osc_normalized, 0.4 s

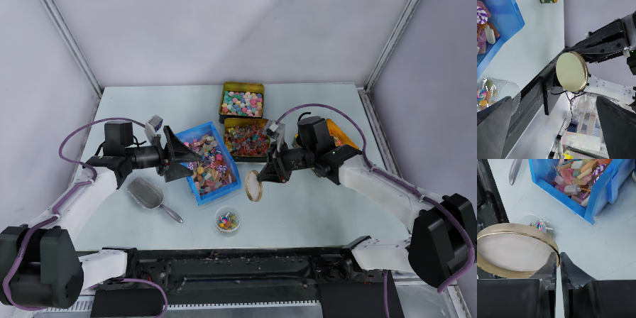R 231 -61 170, 16 85 -50, 84 -38 -39, 3. L 250 127 211, 33 -88 -34, -3 -37 93, 84. Camera -142 16 859, 53 -2 -85, -3 -100 1

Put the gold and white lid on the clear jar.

[0.039, 0.107, 0.068, 0.234, -0.112, 0.106, 1.00, -0.010, -0.191, -0.022, -0.240, 0.072, -0.056, -1.00]
